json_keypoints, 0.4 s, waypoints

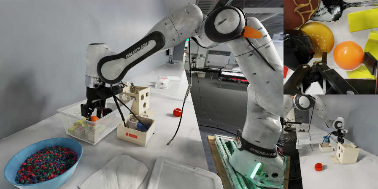R 711 88 37, 9 -2 -100, 12 99 -1, 65. Camera 347 609 362, 24 -93 -29, -96 -27 8
{"arm": {"points": [700.5, 89.7, 157.0, 706.1, 45.5, 37.7, 716.2, 130.1, 37.2]}}

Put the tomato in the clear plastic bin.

{"arm": {"points": [673.5, 68.8, 258.0, 678.2, 25.1, 138.5, 688.0, 109.5, 138.2]}}
